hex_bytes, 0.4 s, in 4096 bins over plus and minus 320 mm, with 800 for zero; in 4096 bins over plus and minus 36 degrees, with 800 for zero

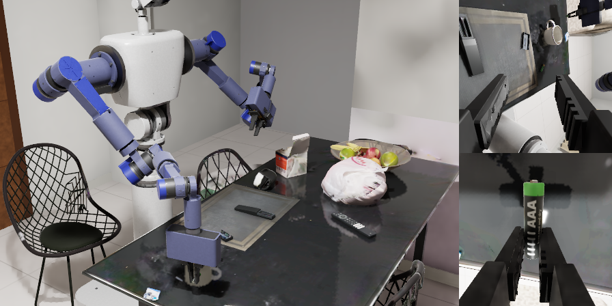R -99 830 1245, 0 100 -1, 93 0 -36, 9. L 93 584 1852, -28 64 -72, -47 -74 -47, 30. Camera 891, 0 34 94, 100 0 0

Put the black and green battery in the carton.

800800800800800800FFF77C8407808906376D5A0D
